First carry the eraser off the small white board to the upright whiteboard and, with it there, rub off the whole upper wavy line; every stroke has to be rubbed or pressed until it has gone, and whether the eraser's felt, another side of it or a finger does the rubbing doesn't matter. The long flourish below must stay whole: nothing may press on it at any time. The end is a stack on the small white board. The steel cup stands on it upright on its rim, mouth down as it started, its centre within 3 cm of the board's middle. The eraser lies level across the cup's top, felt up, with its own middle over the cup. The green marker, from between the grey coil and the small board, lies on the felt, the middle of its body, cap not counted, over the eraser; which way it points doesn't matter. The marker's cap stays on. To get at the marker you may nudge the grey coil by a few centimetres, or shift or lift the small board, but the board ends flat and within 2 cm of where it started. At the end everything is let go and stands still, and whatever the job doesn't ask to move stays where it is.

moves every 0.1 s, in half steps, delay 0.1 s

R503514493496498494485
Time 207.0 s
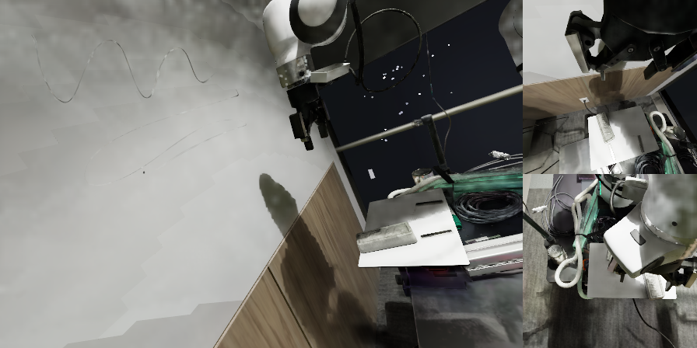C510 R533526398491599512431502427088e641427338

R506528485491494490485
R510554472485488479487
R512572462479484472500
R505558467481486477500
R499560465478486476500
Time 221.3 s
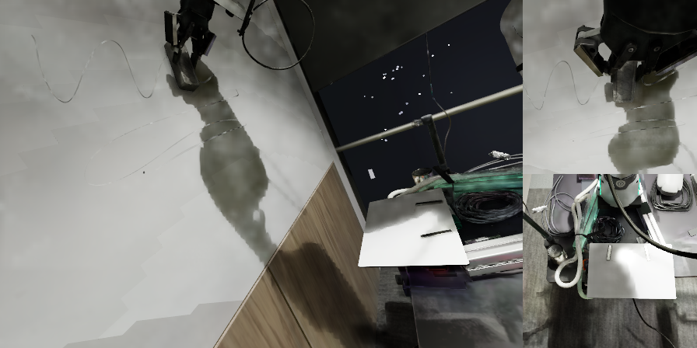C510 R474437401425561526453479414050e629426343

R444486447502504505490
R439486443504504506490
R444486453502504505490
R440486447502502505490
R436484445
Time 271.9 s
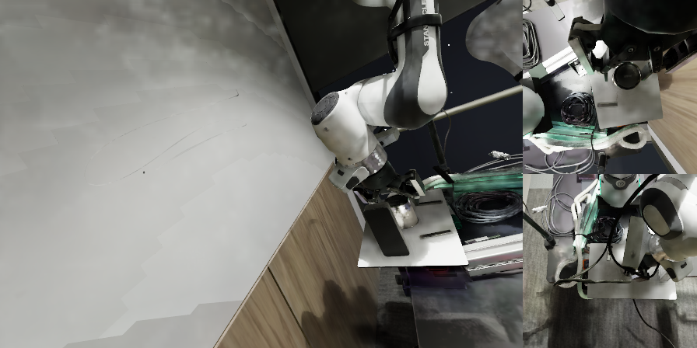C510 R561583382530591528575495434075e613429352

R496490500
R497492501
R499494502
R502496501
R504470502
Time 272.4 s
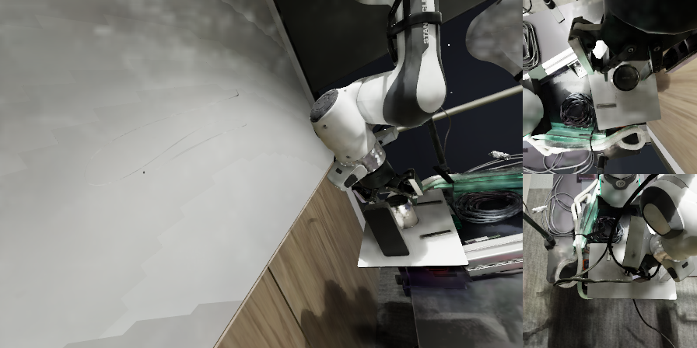C510 R560582382529592527575496434075e615428352

R504442500
R498402490503498497500
R488370482506498496500
R470378462512494492500
R454402444515492489500
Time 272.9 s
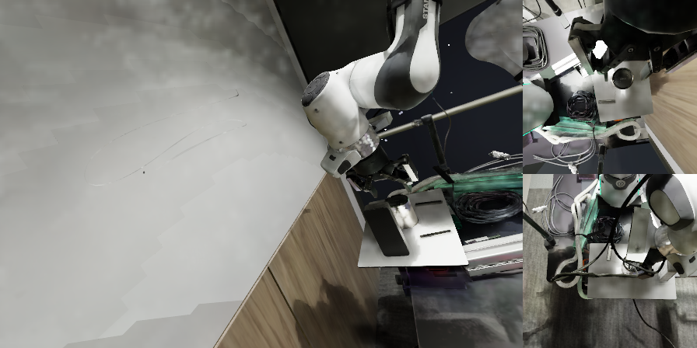C510 R560570381530591530576496435075e624427353

R446430432519490484500
R439466427525490480500
R433492427529490477500
R427512426531490476500
R424524427532492474500
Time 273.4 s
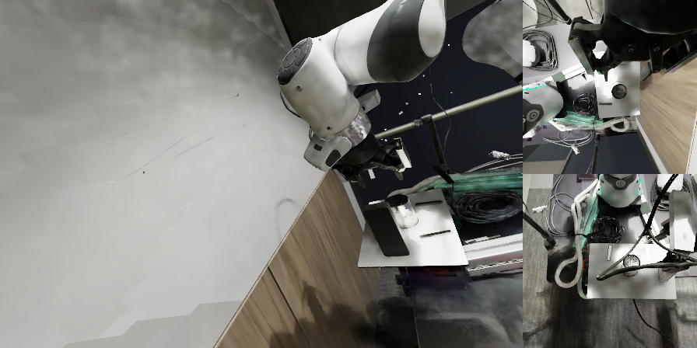C510 R551556370532585543582498443075e625427350

R429530432530494475500
R435530438526496478500
R444528447523498481500
R457524458519500486500
R465522464516502487500
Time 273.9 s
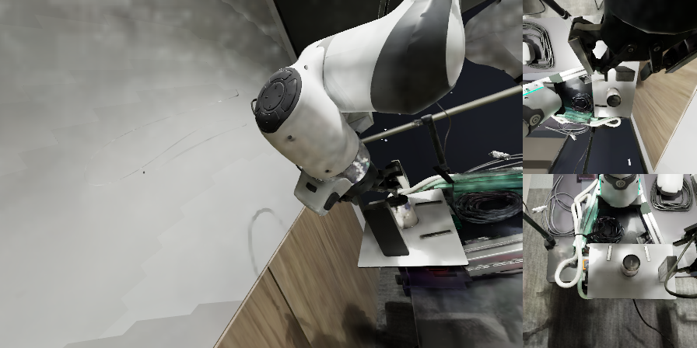C510 R541558360536573558586497450075e607431340

R472518469513502490500
R475518470513502490500
R478518469510502491500
R480518470510502491500
R480518470509502493500
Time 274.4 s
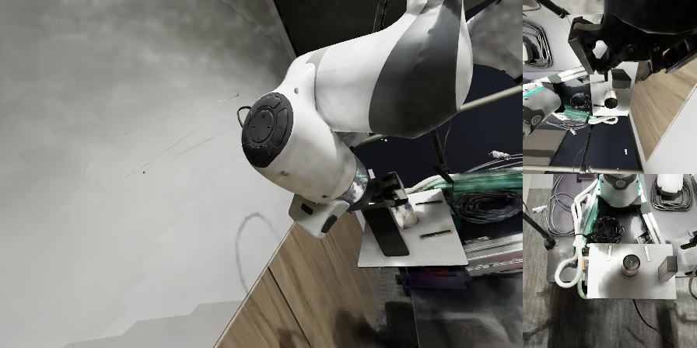C510 R537559356538568563587496451075e599434336

R482518471509502493500
R485518474509504493500
R489518478509504495500
R492518482506504496500
R496518483505506498500
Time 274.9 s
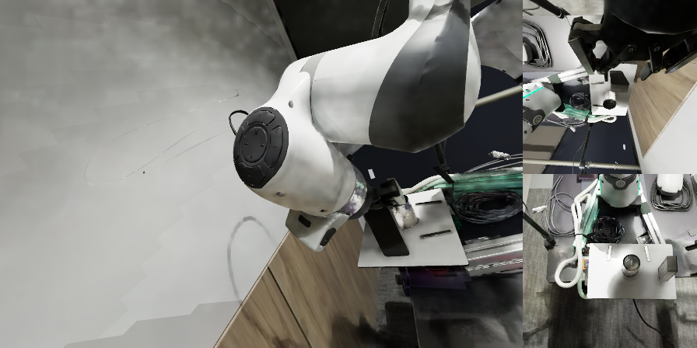C510 R534559354538566565588496453075e596436333

R497516486505506498500
R499516487503506497500
R499516487503504497500
R500514489
R500508496
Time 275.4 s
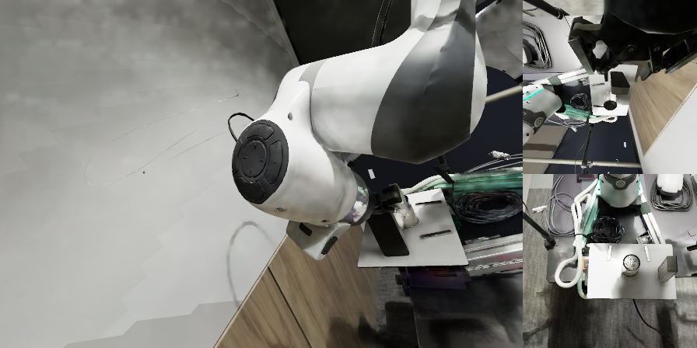C510 R534561353540564566587496451075e594437332

hold
hold
R501496503
R501496503
R502496501
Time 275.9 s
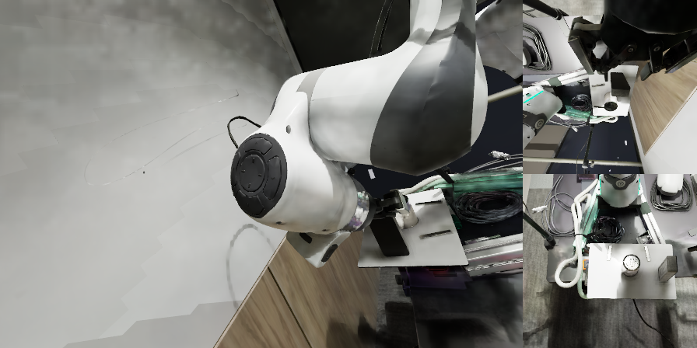C510 R533562352541563566587496450075e592438331

R503496499
R503496499
R503496499
R502496501
R502496501
R504498502
R504500502
R504500502
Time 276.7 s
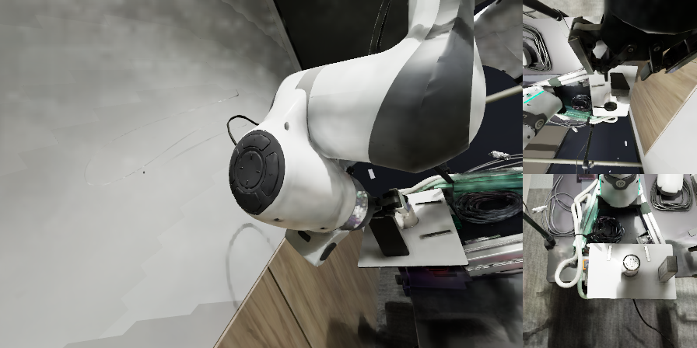C510 R533561352540564566587496450075e592438331

R506502502
R506502502
R512522512
R519542523498496499500
R523566533
R523582544499494502500
R513566538501494503500
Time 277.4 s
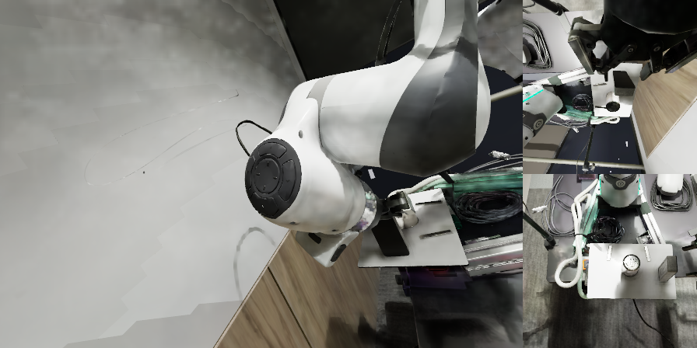C510 R537566354542564565587494450075e592438332

R507566540503492503500
R504566538504492506500
R498554532504492506500
R495540524504494506500
R487526516505496504500
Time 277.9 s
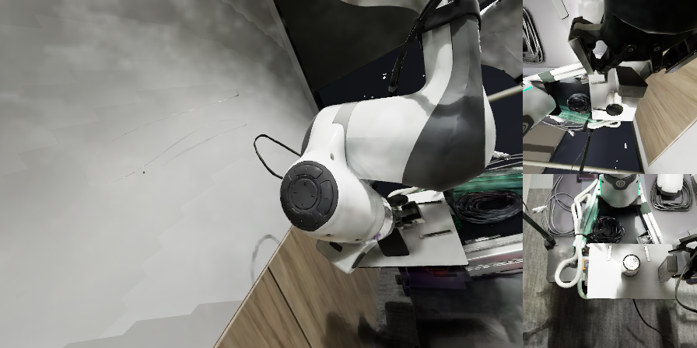C510 R542575359541564565588492452075e590439333

R482516512506496507500
R480514511506496507460
R480514511506496507460
R485514509505498504460
R491510507504498502460
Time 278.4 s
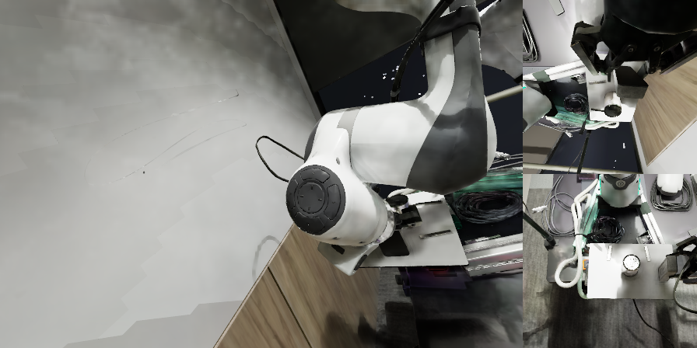C510 R541577361539565566588495453059e589440332

R493506501502498501460
R494504500502500501460
R494504498500500500460
R494504498500500500460
R496504498
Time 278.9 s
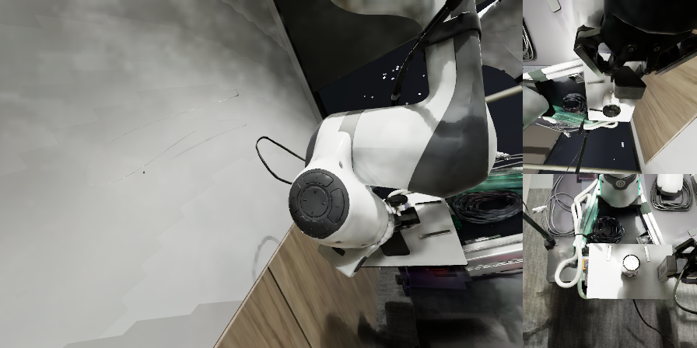C510 R541578361538564567589495454051e589440332

R496504498
R496504498
R496504498
R496490498
R498476499497500501490
R499462497489500506490
R501446498482502512490
R509436504469502517490
R524430510459504522490
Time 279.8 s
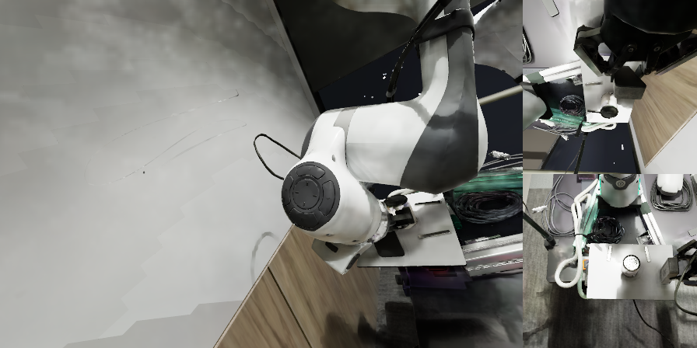C510 R537576361535567565589498454051e591439333

R543436516449504524490
R555442518445504527490
R562450517443504528490
R564454511443502528490
R563458509442502530490
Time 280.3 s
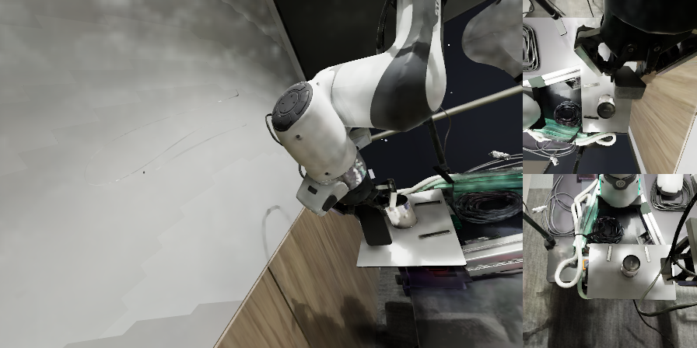C510 R538569366524586545587501451051e609430345

R560460505444502531490
R559464505444500531490
R557466504443500533490
R555470503445500534490
R551472502445500534490
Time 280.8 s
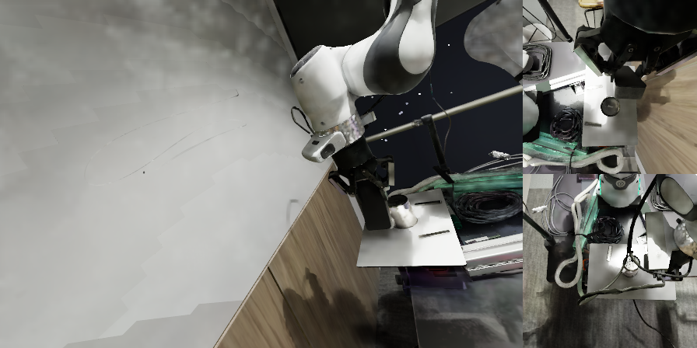C510 R544565372509598516585501448051e631427355

R550476499444498535490
R545478497444498537490
R543482496445498538490
R539484494445498538490
R535486493445498540490
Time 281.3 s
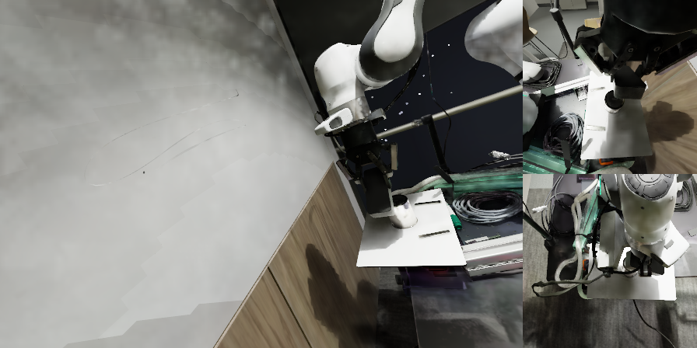C510 R551564379492599487583500445051e650430365

R530488491444498542490
R525490487446498542490
R520490482446498542490e599566554
R513494475452496537490e578558552
R503496471461494532490
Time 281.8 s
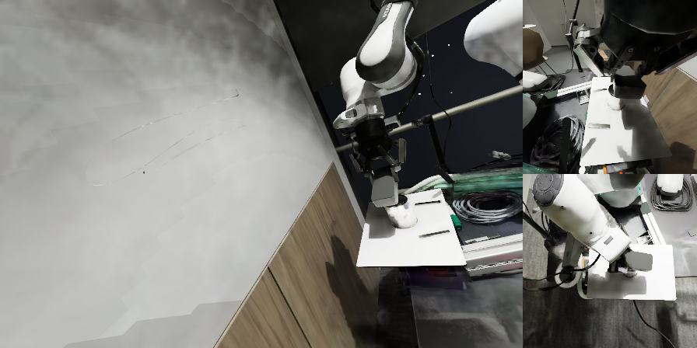C510 R559567385473588462581500441051e664438374

R494492472470492525490
R486490471479490519490
R484490472485490515490
R483494473488492512490
R483496473489492511490
